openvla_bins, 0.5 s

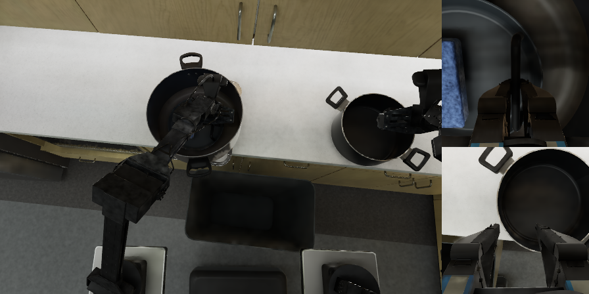R 463 -77 711, 3 -19 98, 100 1 -3, 43. L -26 -88 915, 10 11 99, 99 10 -11, 9. Camera 970, -3 -25 -97

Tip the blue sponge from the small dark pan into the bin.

128 128 128 129 128 127 142 123 113 63 128 123 128 0
